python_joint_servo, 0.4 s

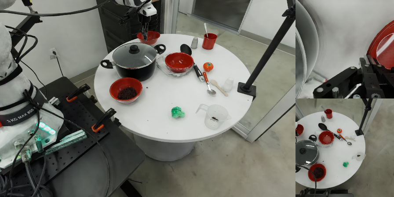R joints 21 66 -8 -63 8 128 72, 726 217 91, -1 0 -100, 85 53 -1, 3. Camera 61 -467 594, 45 47 -75, 69 -72 -4
arm.servo_j([0.374, 1.145, -0.132, -1.108, 0.139, 2.242, 1.255])
arm.gripper.move(0.003)

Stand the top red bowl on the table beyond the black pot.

arm.servo_j([0.381, 1.227, -0.132, -0.998, 0.147, 2.222, 1.305])
arm.gripper.move(0.000)
